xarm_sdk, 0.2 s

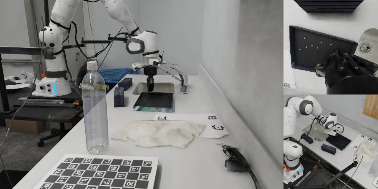R 548 -33 29, -3 0 -100, -19 98 0, 17. Camera 635 -1264 387, -10 95 -28, 99 11 -1
arm.set_servo_cartesian([548.4, -32.5, 28.9, 179.9, -1.5, -169.1])
arm.set_gripper_position(166)

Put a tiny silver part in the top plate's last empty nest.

arm.set_servo_cartesian([552.8, -35.1, 23.8, 179.9, -0.4, -169.4])
arm.set_gripper_position(169)
